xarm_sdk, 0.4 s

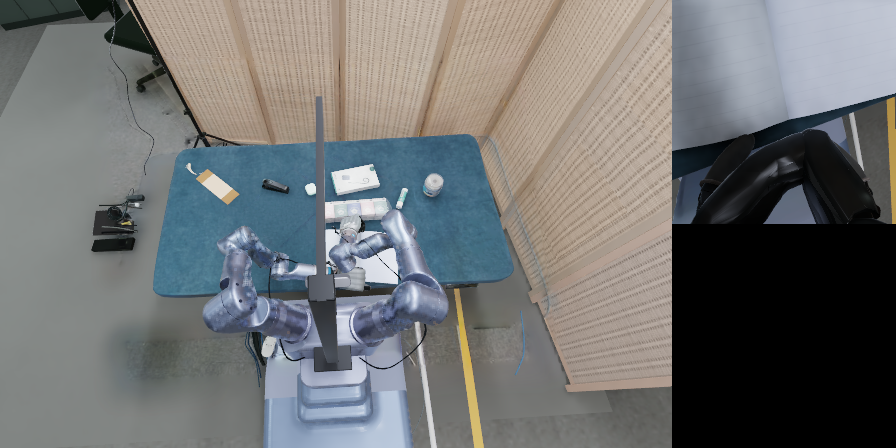R 384 -90 22, -24 -6 -97, 95 21 -24, 79, tips -31 84 125, -41 153 131, -40 74 83, -54 74 72, -70 70 65. L 200 -90 18, -5 -14 -99, -27 -95 15, 47, tips 19 91 120, 37 136 135, 38 78 89, 45 79 65, 59 73 55. Camera -198 -23 1271, 46 1 -89, -1 -100 -1
right.set_servo_cartesian([383.9, -89.7, 22.4, -166.0, 0.3, 102.5])
right.set_gripper_position(688)
right.move_thumb(-31.4, 84.4, 124.6)
right.move_index(-41.0, 152.6, 131.4)
right.move_middle(-40.0, 74.3, 83.1)
right.move_ring(-53.7, 73.6, 71.7)
right.move_little(-69.6, 70.3, 64.9)
left.set_servo_cartesian([200.2, -90.4, 17.9, 171.4, 0.2, -16.1])
left.set_gripper_position(398)
left.move_thumb(19.4, 91.0, 119.7)
left.move_index(36.6, 136.4, 135.0)
left.move_middle(37.7, 77.5, 89.4)
left.move_ring(44.6, 79.5, 65.3)
left.move_little(58.8, 72.9, 55.5)

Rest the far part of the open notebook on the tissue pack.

right.set_servo_cartesian([378.6, -89.7, 45.2, -165.5, 0.3, 102.6])
right.set_gripper_position(667)
right.move_thumb(-31.5, 84.3, 124.6)
left.set_servo_cartesian([202.0, -89.6, 15.9, 171.8, 0.1, -16.0])
left.set_gripper_position(383)
left.move_thumb(19.5, 90.7, 119.9)
left.move_index(36.6, 136.7, 135.1)
